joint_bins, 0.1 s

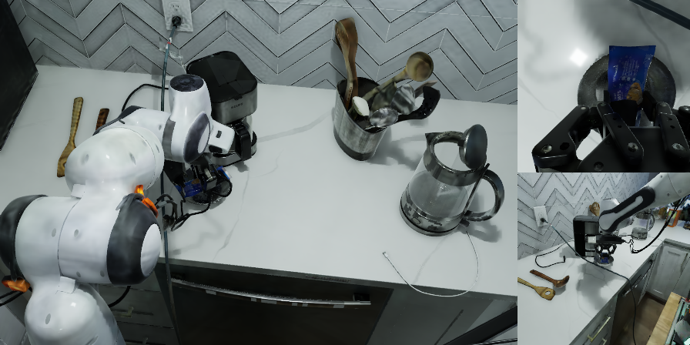R joints 25 6 -27 -122 3 129 46, 562 -12 44, 1 1 -100, 77 64 1, 45. Camera -186 -279 1090, 61 10 -79, 16 -99 0

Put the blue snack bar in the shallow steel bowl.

128 129 128 129 129 127 128 168
